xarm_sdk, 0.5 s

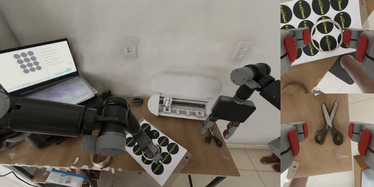R 499 -432 31, 0 1 -100, -27 -96 -1, 106. L 379 -65 63, 18 -29 -94, -84 -54 0, 76. Base. Camera 76 0 702, 74 -1 -67, 1 -100 2
right.set_servo_cartesian([498.6, -432.5, 31.2, -179.5, 0.4, -15.8])
right.set_gripper_position(850)
left.set_servo_cartesian([379.2, -64.6, 63.0, 179.8, -20.2, -57.4])
left.set_gripper_position(610)
base.move(0.0, 0.0, 0.0)

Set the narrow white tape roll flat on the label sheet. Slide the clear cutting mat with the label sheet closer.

left.set_servo_cartesian([379.4, -65.6, 22.0, 180.0, -19.8, -57.9])
left.set_gripper_position(607)
base.move(-0.1, 0.1, 0.0)
